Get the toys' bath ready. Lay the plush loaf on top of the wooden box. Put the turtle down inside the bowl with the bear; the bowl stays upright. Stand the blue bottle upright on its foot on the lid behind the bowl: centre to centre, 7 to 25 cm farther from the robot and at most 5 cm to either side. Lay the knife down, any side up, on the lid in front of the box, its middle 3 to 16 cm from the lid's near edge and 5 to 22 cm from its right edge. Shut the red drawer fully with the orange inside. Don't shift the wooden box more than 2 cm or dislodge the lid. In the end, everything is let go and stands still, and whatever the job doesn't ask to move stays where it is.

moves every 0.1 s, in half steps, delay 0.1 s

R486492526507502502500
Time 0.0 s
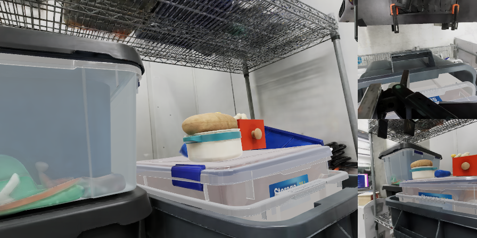C493 R580487326478597489416476452089e620409218

R472484551513504502500
R465480562518504502500
R455474574520506503500
R447468583520506503500
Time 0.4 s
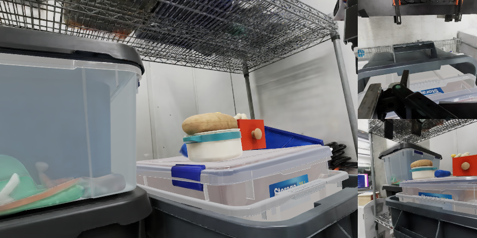C493 R578485332477597496415478451089e619409219

R443466589521508505500
R454472572517506505500
R455472574517508505500
R452470579519508506500
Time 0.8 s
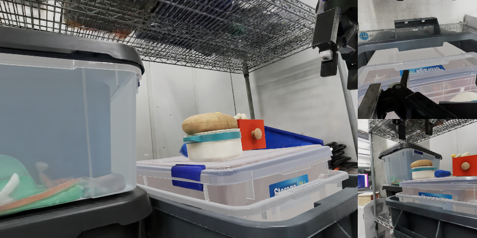C493 R572482342476597507415482451089e617408222

R447466588521508505500
R455472570517506505500
R452472573517506505500
R450470580519508506500
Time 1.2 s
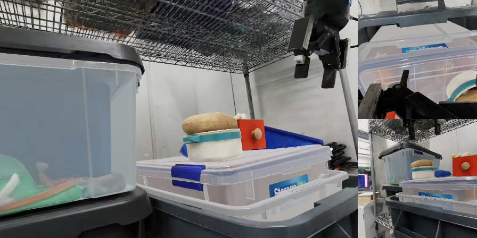C493 R566478352475595517414486451089e615407226

R445466588522508507500
R454472572517506505500
R452472573517506505486
R450470580519506506486
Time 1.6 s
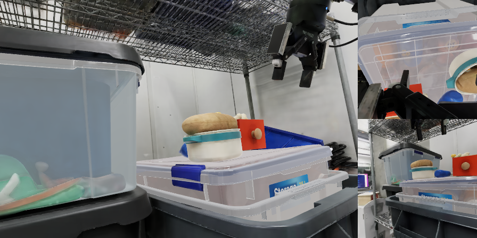C493 R561475362474593527413490452087e612407230

R447466589524508506489
R456472571517506505500
R455472574517506505486
R453468581521508505486
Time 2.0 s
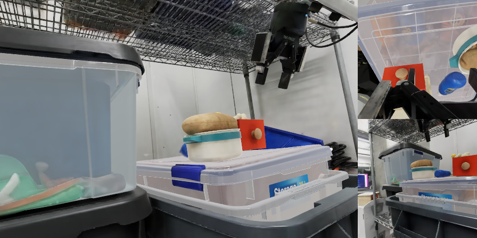C493 R555472372473589537412493454073e609407235

R447464589524508506488
R456472571518506504500
R455472576518506502486
R456468582520506503486
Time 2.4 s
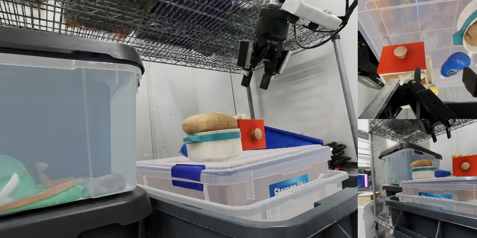C493 R549468381472584546411495455059e605407240

R453466587522506503488
R461472574518506502500
R463486569515504501500
R469492562513504500500
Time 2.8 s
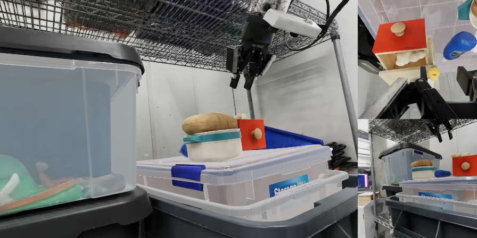C493 R543465391472579554410497457046e601408246

R472496557511504500500
R474498552509504501500
R478496544508502499500
R480496539506502500500
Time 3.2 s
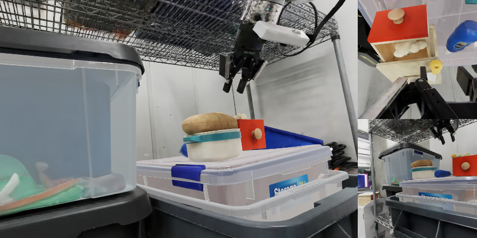C493 R540466397472577558409498458046e598409250

R481494535506502500500
R482492532506502500500
R482492532507502502500
R483494530507502502500
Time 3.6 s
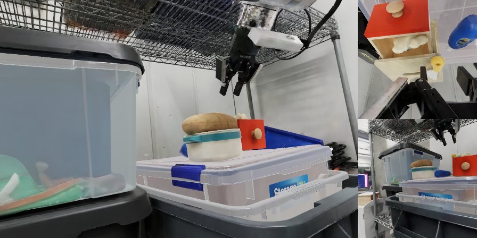C493 R539466401472576559409499458046e596410253

R486494524
R488492519
R488490515
R490490512
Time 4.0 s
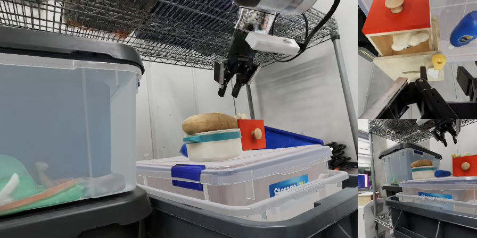C493 R538467402472575560409500458046e595411255

R491490512
R491490512
R493492509
R495496508
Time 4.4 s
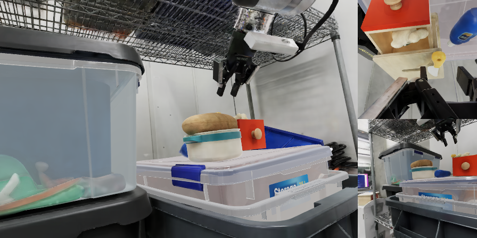C493 R537466403472574561409500459046e595411255

R498498505
hold
hold
hold
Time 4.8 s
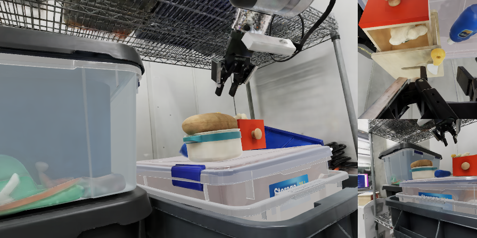C493 R536466404472574561409499459046e594411256

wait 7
R487520516
R474538535
R474536535
R468544541
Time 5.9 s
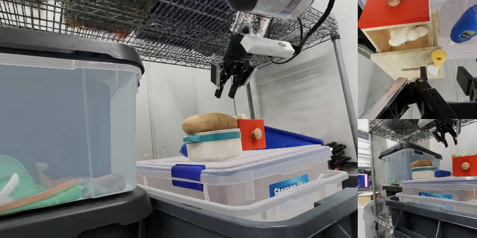C493 R536468406473574561409500459046e593412257

R468544546
R470540545
R473538542
R477532536
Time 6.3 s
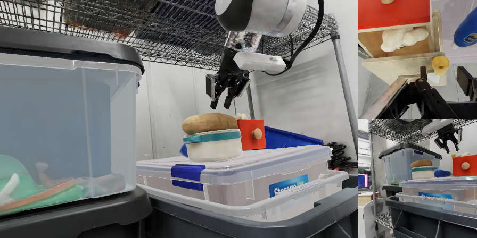C493 R532475411474574562409502459046e590415263

R480526533
R485514523
R489506517
R491500510499498504460
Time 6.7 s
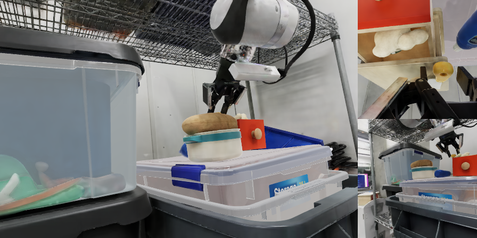C493 R530479414474574562409502459046e587417267

R494498507499498504460
R494498507499498504460
R495500504499498503466
R498502505499496503474
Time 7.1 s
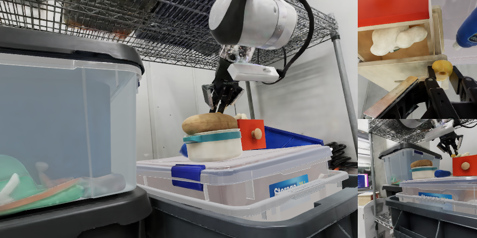C493 R530478415473574562409501460026e587418268

R499502503498496501474
R503490497500498500474
R507480489
R508464480
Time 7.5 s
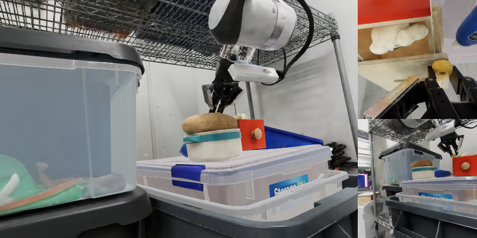C493 R530478416472574562409500459026e587418268

R512452470
R514460469
R512474470
R513492472494498496490
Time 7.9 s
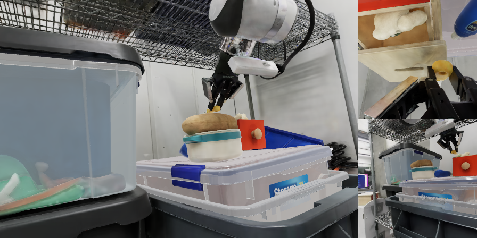C493 R530472415471572563409499459026e588417267

R513502476494498496490
R511506477494500496490
R511504479494500496490
R511502479
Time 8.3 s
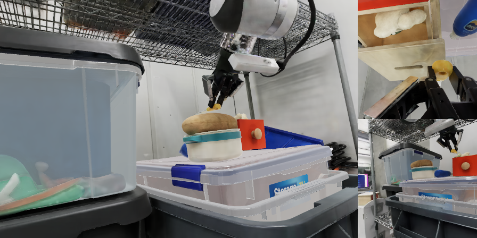C493 R530472414471573562409499458026e588417266

R511500483
R509500488
R505502492
R501502497
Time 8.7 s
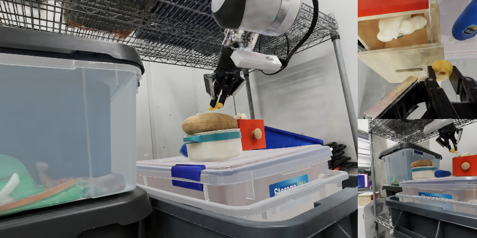C493 R531472412471574561409500458026e589416265

hold
R496502501
R496500501
R497500503
